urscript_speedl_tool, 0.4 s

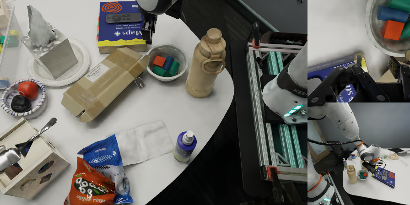R -10 625 585, -1 100 -2, -21 -2 -98, 50. Camera 727, 0 89 46, 100 0 0

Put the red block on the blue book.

speedl(in_tool([0.048, 0.060, -0.004, 0.01, 0.04, 0.15]), a=5)
rq_move(109)
